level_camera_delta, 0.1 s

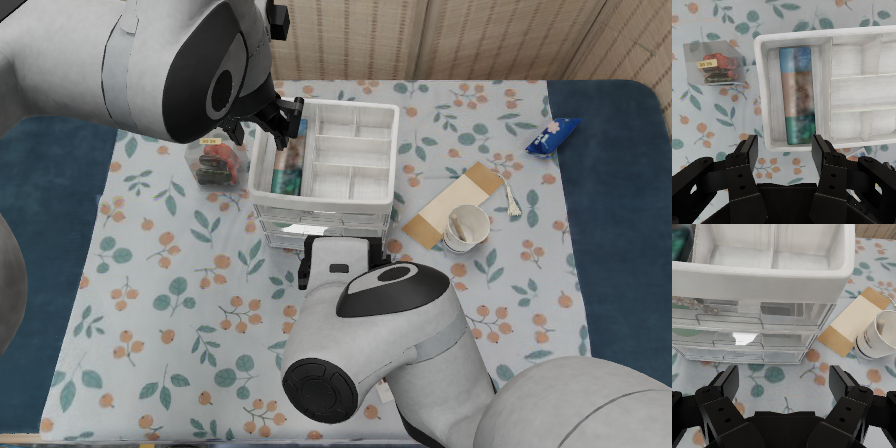R 19 699 240, 12 76 64, 99 -9 -7, 80. L -109 551 358, 3 100 8, 99 -2 -16, 49. Camera 858, -1 92 39, 100 1 0

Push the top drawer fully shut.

done
